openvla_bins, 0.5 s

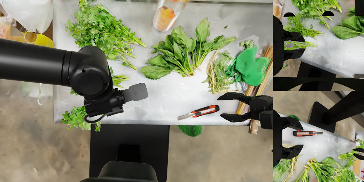R 370 70 670, -53 7 85, -21 -98 -5, 65. L -96 33 636, -13 -2 99, 24 97 5, 30. Camera 749, 2 4 -100

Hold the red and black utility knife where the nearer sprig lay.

136 132 136 129 126 124 155 128 128 128 128 128 128 63
